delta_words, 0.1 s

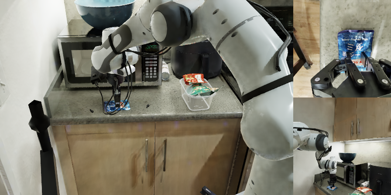R -135 636 1016, -1 100 1, -17 -1 99, 30. Camera 651, 0 51 86, 100 0 0

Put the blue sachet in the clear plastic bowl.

R right 3 up 33 near 6 close 30
